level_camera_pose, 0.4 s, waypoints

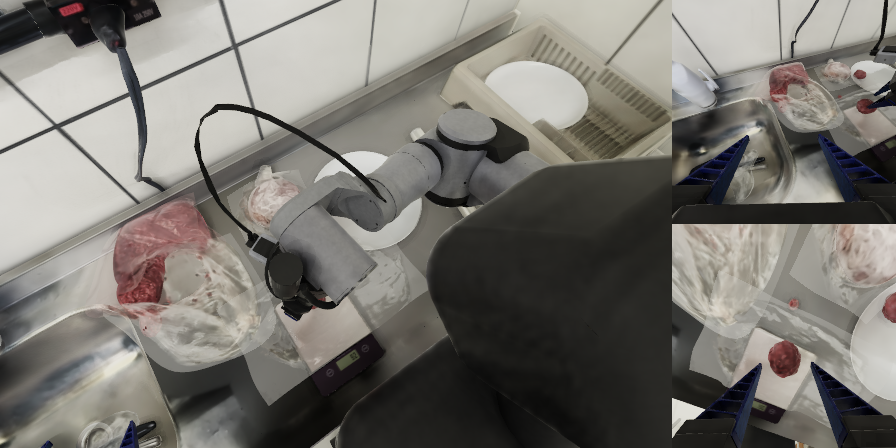R -48 670 180, -18 98 11, 49 -1 87, 72. L -316 542 -52, -17 56 81, 98 -1 22, 103. Camera 750, 0 91 42, 100 0 0
R488668295482598511549499587072 L421636237483556581598499522103

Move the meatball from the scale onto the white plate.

R488676294482598510549500587070
